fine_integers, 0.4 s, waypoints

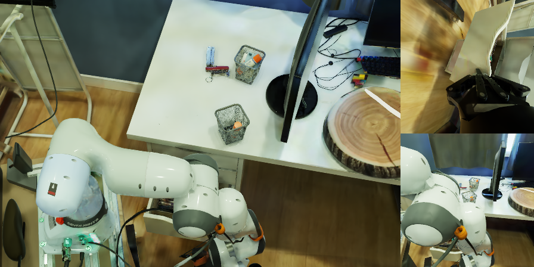R 375 43 -287, -9 77 -63, -14 62 78, 0. Camera 183 -659 1476, 12 55 -83, 98 -21 0
37457,4307,-28670,2532,-28021,-13438,0

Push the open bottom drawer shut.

41214,12317,-28587,2211,-28231,-13709,0
